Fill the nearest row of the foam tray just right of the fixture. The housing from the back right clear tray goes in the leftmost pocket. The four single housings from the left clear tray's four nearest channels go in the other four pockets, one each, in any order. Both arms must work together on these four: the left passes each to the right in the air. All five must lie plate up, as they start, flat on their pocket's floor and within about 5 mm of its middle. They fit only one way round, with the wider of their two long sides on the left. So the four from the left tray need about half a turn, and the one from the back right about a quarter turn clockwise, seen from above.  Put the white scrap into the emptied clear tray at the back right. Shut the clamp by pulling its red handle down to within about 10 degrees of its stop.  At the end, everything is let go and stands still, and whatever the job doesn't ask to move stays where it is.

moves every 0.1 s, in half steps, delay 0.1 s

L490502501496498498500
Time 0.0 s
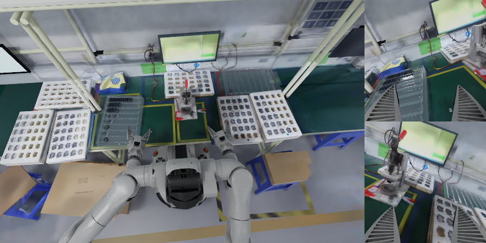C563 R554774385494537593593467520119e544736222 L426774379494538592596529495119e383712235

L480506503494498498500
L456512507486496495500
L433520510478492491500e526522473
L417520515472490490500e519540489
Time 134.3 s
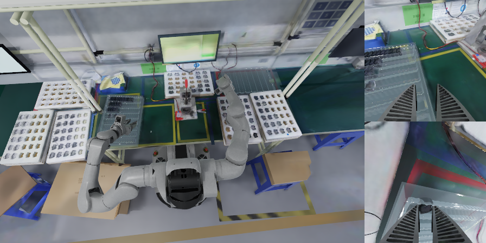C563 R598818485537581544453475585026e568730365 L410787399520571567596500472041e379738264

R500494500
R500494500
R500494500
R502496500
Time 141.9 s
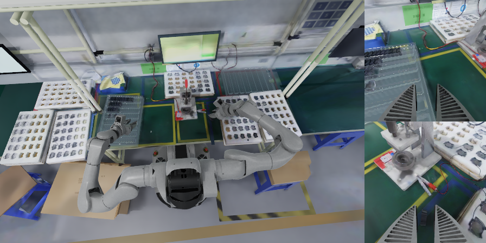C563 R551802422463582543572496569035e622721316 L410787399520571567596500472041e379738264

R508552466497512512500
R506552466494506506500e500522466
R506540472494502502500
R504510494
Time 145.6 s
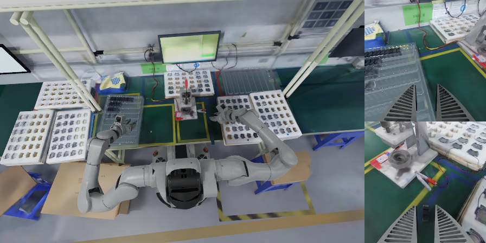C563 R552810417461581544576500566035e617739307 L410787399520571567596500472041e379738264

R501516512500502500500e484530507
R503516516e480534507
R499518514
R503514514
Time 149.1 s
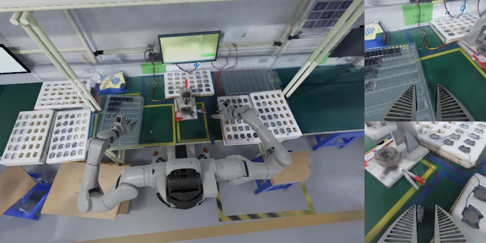C563 R558813425462581545576500565036e613744310 L410787399520571567596500472041e379738264

hold
hold
R498500500500504498500
R496500498
R488498493502508502500
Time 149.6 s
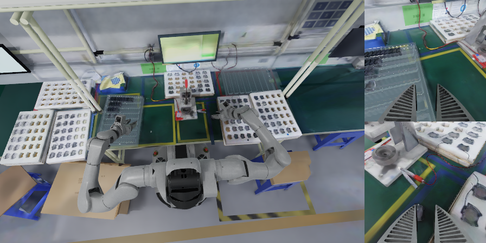C563 R558813425463581545577500564036e612745309 L410787399520571567596500472041e379738264

R491502487504514504500
R487514477502514504500
R485520473500512502500
R487516481498508502500
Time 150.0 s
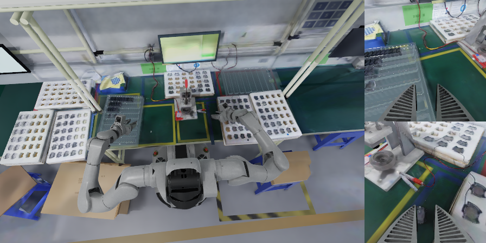C563 R557813423466579551583499556036e611749306 L410787399520571567596500472041e379738264

R491514487498506502500e500502492
R494514498e506494496
R496520500
R500518502
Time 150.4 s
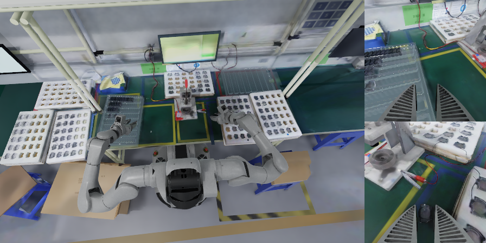C563 R555816422466579551584501554036e610750304 L410787399520571567596500472041e379738264

R502510506
R502506506502500498485
R500504504502500498485
R500502502500500500493
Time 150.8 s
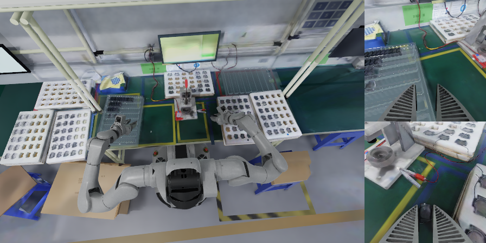C563 R555818423467579552584500554026e610750304 L410787399520571567596500472041e379738264

R500502500500500500495
R500502500500500500495
R500502500500500498495
R500502498500500498505
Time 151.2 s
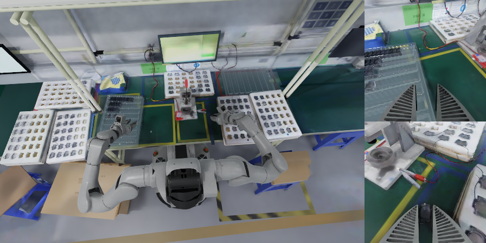C563 R555818423466579552584500554026e610750304 L410787399520571567596500472041e379738264

hold
hold
hold
R502494500
R502488500
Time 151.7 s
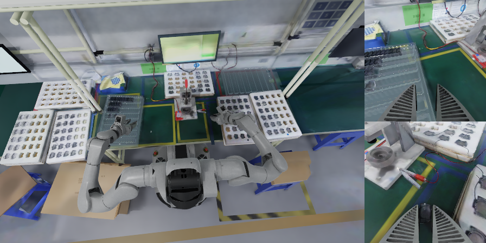C563 R555818423467579552584500554026e610750304 L410787399520571567596500472041e379738264

R502470500
R500450500
R509436488500508502500
R517428477500514500500
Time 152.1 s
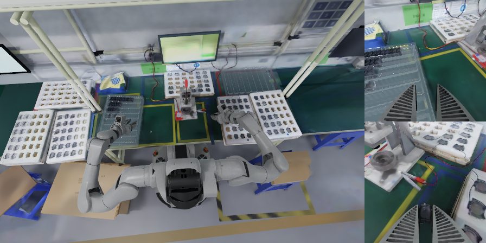C563 R557808423469579553585499552026e610749303 L410787399520571567596500472041e379738264

R525446441498522500500e506498458
R533458420498530502500e500510436
R544488394496534500500
R543502382496536502500
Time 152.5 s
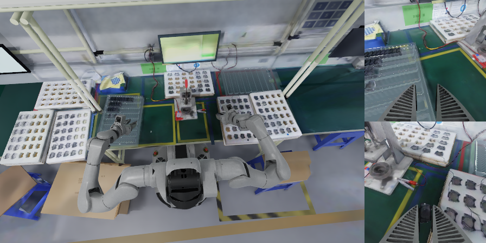C563 R566796410481578559594498533026e610751293 L410787399520571567596500472041e379738264

R539512378496536504500e482508365
R541516378496536504500e488482351
R538528390496528502500
R535534406496522502500
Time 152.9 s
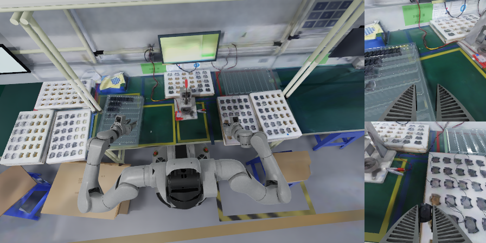C563 R575798389495578562600498509026e604752270 L410787399520571567596500472041e379738264

R530534436496512504500e475474404
R525538455498506504500e494458422
R518530471
R507518480
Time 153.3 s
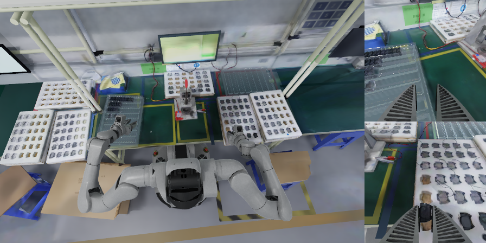C563 R581804379498579561600499503026e600749254 L410787399520571567596500472041e379738264

R502506492e513476487
Re514478493
hold
hold
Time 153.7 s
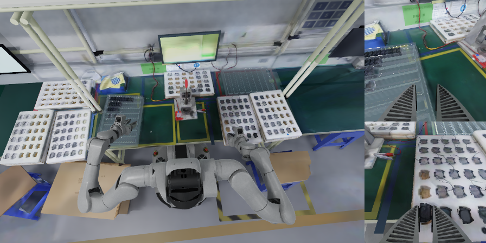C563 R581805378498579561600500503026e601746251 L410787399520571567596500472041e379738264

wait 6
R500502500
R500504500500498500500
R502506498500496500500e514478495
R504508496500496498500e517474491
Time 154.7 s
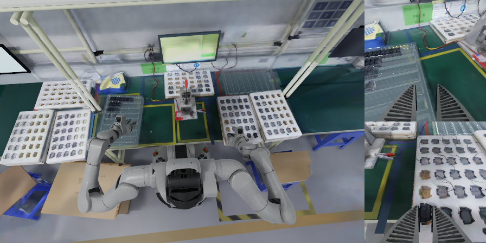C563 R581805379497579561600501504026e601745250 L410787399520571567596500472041e379738264

R504512494
R502512496498496500500
R500512498
R504508498
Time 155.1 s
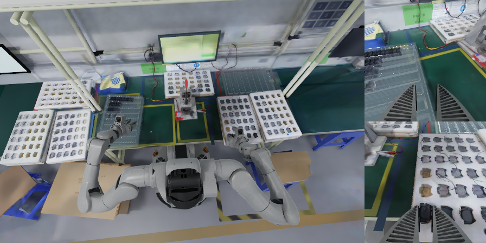C563 R582807378496579561600500507026e603742249 L410787399520571567596500472041e379738264

R502506500
R500508498
R500508498
R498508498
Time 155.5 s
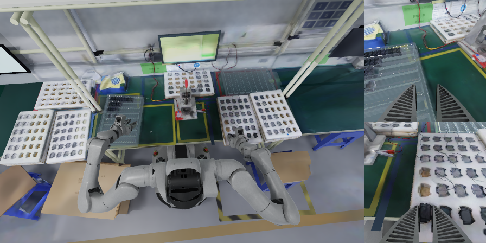C563 R582808378496579561600500507026e603742249 L410787399520571567596500472041e379738264

R498506498
R500506500
R500506500
R500504500
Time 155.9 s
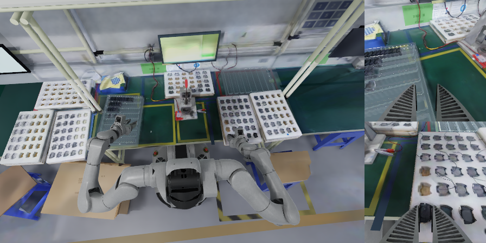C563 R582809378496579561600500507026e603742249 L410787399520571567596500472041e379738264

hold
hold
hold
hold
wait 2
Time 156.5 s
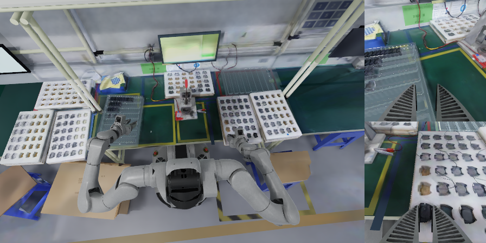C563 R582809378496579561600500507026e603742249 L410787399520571567596500472041e379738264

hold
R500500500500500500514
R500500500500500500510
R500500500500500500505
hold
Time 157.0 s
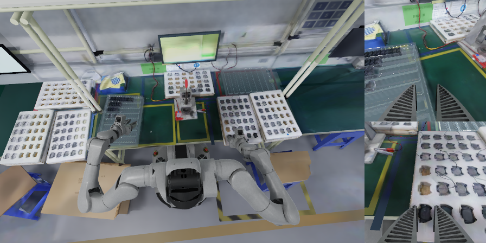C563 R582809378496579561600500507035e603742249 L410787399520571567596500472041e379738264

hold
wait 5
R500492500
R500482500
R500470500
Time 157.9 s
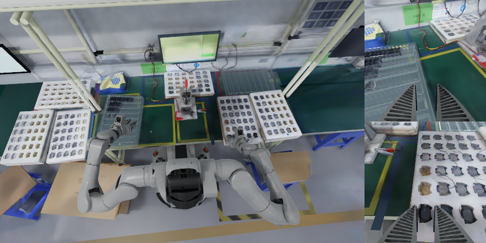C563 R582807378496579561600500507035e603742249 L410787399520571567596500472041e379738264

R500464500
R500472500
R500480500e514482501
R500488500e512482497
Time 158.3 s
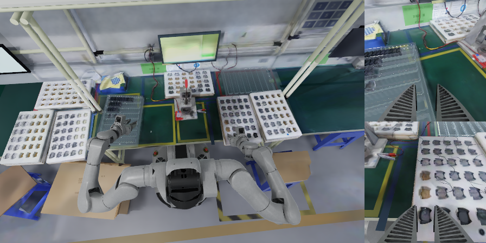C563 R582802378496579561600500507035e604741250 L410787399520571567596500472041e379738264

hold
hold
hold
hold
hold
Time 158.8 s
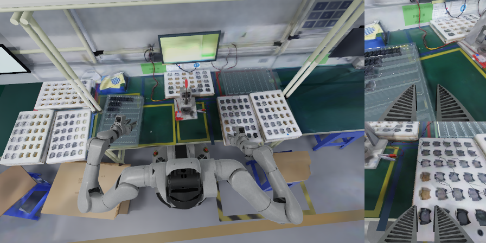C563 R582802378496579561600500507035e606740251 L410787399520571567596500472041e379738264

hold
hold
R488496499
R476490499
R440484501502494500500
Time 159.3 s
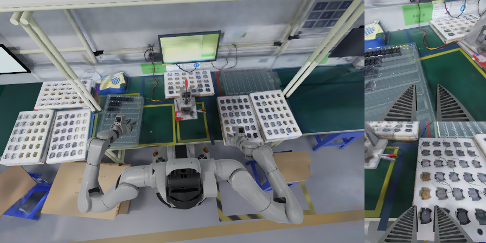C563 R580801378496580560600500506035e606740252 L410787399520571567596500472041e379738264

R410478505504490500500
R381480513506478502500
R365484520508466504500
R358490528510458503500
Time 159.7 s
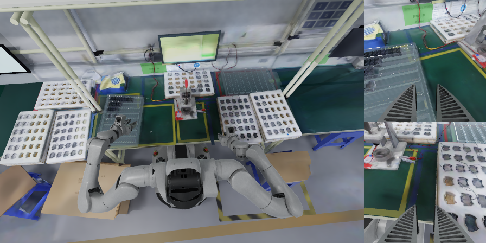C563 R557798378486578561598501521035e610741260 L410787399520571567596500472041e379738264

R354496532512452503500
R354496536514452503500
R358496536514452503500
R360494538514452505500
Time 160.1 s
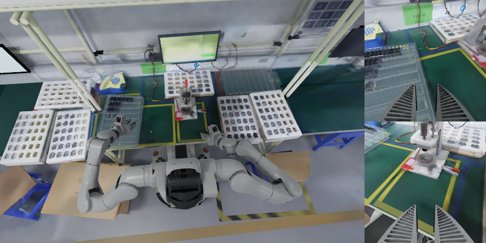C563 R525800382462573557585503552035e615741277 L410787399520571567596500472041e379738264

R365494542514452505500
R375492547516450507500
R378486559518450507500e462556604
R376482561517452511500e437582595
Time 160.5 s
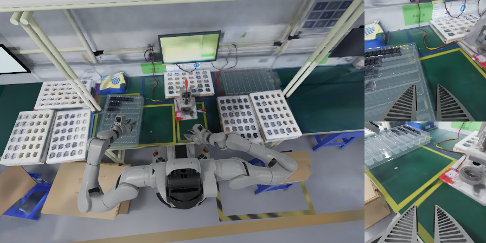C563 R498805383440569542560504580035e615743300 L410787399520571567596500472041e379738264

R369480555513452515500
R369490545509452515500
R367488545511452515500
R367490541511452515500
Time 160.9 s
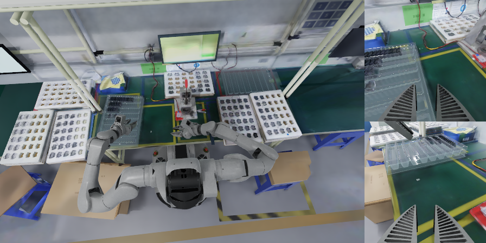C563 R469807388421559517524504597035e598756320 L410787399520571567596500472041e379738264

R370494537509452515500
R382500533507462510500
R394508526508470508500
R419518513506482506500
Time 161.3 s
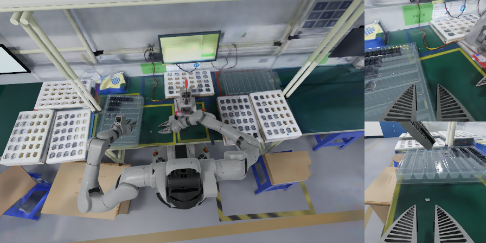C563 R447810392416553498499501600035e582760333 L410787399520571567596500472041e379738264

R442524507504490504500
R464522500
R478514499
R490506497
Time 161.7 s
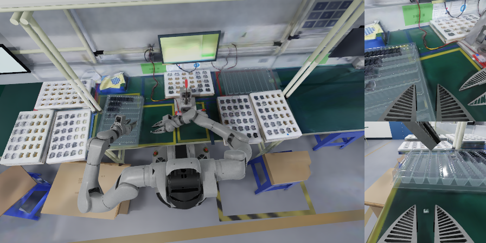C563 R441813393415552496496501600035e574762337 L410787399520571567596500472041e379738264

R496504498
hold
hold
hold
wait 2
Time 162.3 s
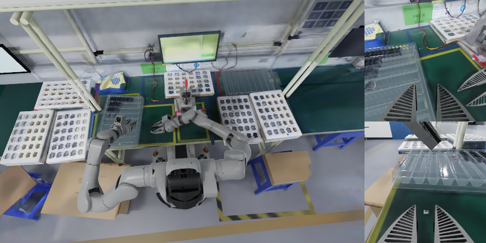C563 R441814393415552496496500600035e573762337 L410787399520571567596500472041e379738264

hold
hold
R498504498500500498486
R494506500500500498486
R494508502500500500495
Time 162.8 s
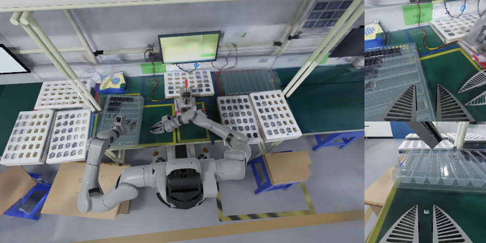C563 R440814392415553496495500600021e573762337 L410787399520571567596500472041e379738264

R496506504
R494506502
R492508500
R492508502
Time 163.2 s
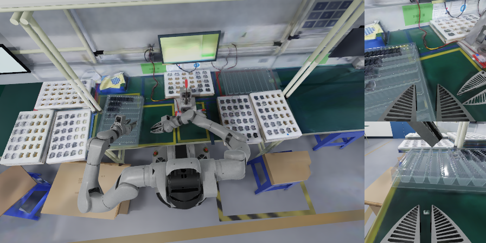C563 R439816393415553496495500600021e571762337 L410787399520571567596500472041e379738264

R494506502
R494506502
R494506504
R494508504
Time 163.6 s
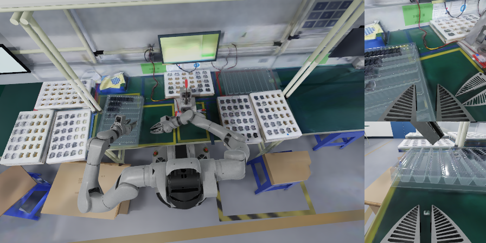C563 R438817393415553496495500600021e570762337 L410787399520571567596500472041e379738264

R494506504
R496504504
R498502504
R500502504
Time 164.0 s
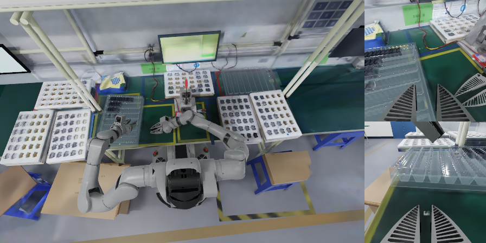C563 R437818393415553496495500600021e569763337 L410787399520571567596500472041e379738264

R500502504
R500504502
R500504502
R500504500
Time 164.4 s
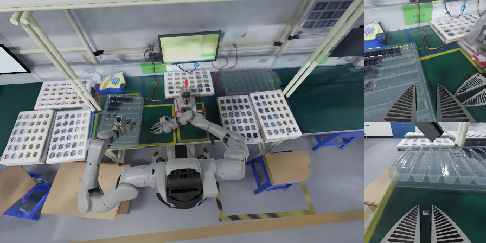C563 R437818393415553496495500600021e569763337 L410787399520571567596500472041e379738264

R500504500
R500504500
R500506500
R500506498
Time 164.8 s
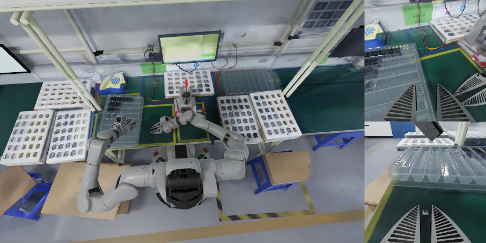C563 R437819393415553496495500600021e569763337 L410787399520571567596500472041e379738264

R500504498
R500506498
R500506498
R502508498
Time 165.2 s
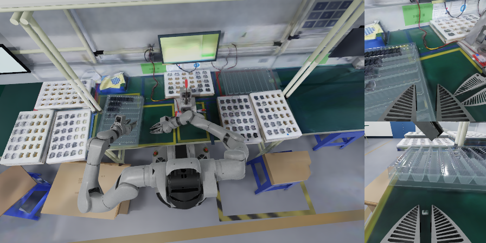C563 R437819393415553496495500600021e569763337 L410787399520571567596500472041e379738264

R500500500
hold
R502500500
R502498500
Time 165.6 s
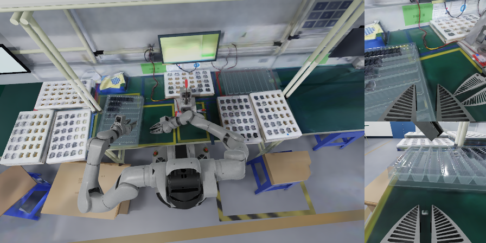C563 R437819393415553496495500600021e569763337 L410787399520571567596500472041e379738264

hold
hold
hold
hold
R502500502
R502502500
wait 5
R502502502
R502502500
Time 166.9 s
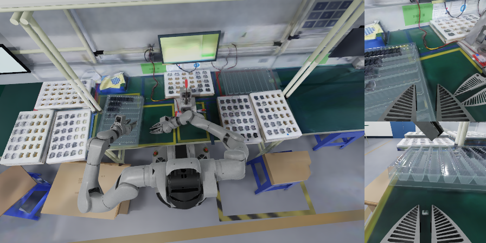C563 R437819393415553496495500600021e569763337 L410787399520571567596500472041e379738264

R500502500
hold
hold
R500502500
R500504500
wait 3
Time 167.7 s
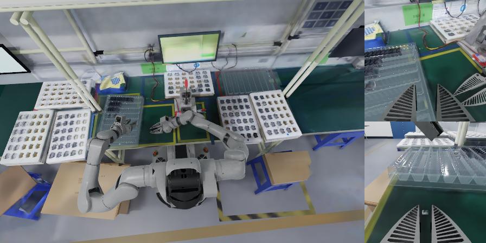C563 R437819393415552496495500600022e569763337 L410787399520571567596500472041e379738264

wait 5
R500504500500500500495
R500504500500500500495
R500504500500500500495
R500504502502500500495
R500504502502500500495
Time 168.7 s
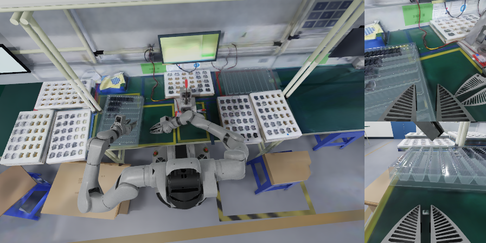C563 R437819393415552495495500600015e569763337 L410787399520571567596500472041e379738264

R500502502500502500495
R500502502500500498495
R500502502500500498495
R502502502502500500495
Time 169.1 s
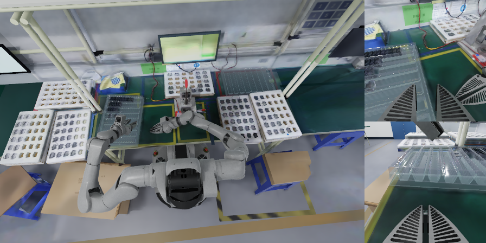C563 R437819393415552495495500600008e569763337 L410787399520571567596500472041e379738264

R502502502502500500495
R500502502500500500495
R500502502500500500495
R500502500500500498509
